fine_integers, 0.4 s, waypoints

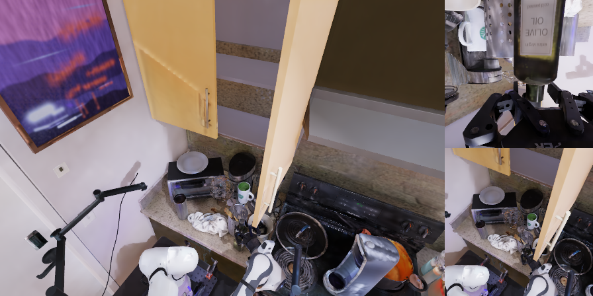R 354 -193 230, 57 82 -9, -82 58 0, 52. Camera -270 -412 1354, 67 36 -66, 47 -88 0
35426,-19306,22977,-7872,15166,7228,5219

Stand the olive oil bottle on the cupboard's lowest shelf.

35426,-19306,22977,-7872,15166,7228,38
